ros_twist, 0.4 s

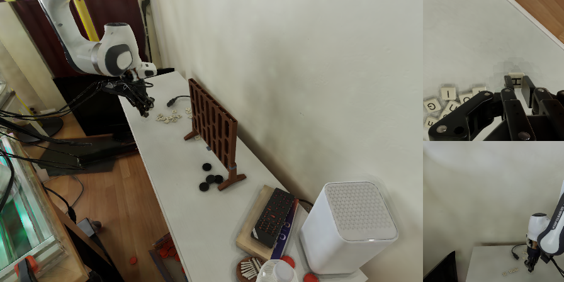R 498 144 39, 1 1 -100, -33 94 1, 18. Camera 182 -580 568, 50 52 -69, 69 -72 -3

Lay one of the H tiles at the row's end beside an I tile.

twist: {linear: {x: 0.060, y: 0.199, z: 0.000}, angular: {x: 0.00, y: 0.00, z: 1.33}}
gripper: {position: 0.000}
